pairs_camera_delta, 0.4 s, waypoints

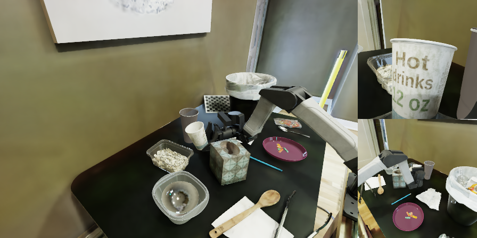R 111 129 833, -97 19 -15, -23 -48 85, 63. Camera 546, -3 -89 -46

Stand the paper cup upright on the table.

position x=-3 y=+13 z=+2 rotation rx=+0.9 ry=+0.1 rz=+4.0 grip=-2
